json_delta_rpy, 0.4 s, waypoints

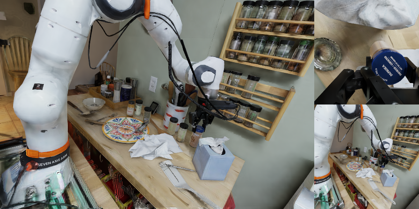R 567 -235 142, -3 -10 -99, -92 40 -1, 51. Camera -87 -508 507, 70 61 -38, 70 -69 18

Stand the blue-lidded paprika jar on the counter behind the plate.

{"arm": {"position": {"x": -15.4, "y": 22.7, "z": 79.6}, "rotation": {"roll": 0.1, "pitch": 0.7, "yaw": -0.2}, "grip": 0.12}}
